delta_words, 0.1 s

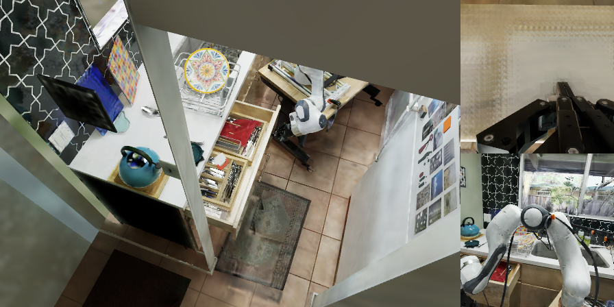R 240 1543 1046, -62 74 27, -37 3 -93, 0. Camera 1693, -1 86 51, 100 1 0

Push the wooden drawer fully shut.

R left 54 up 4 away 25 tipnear 1 ccw 2 close 1
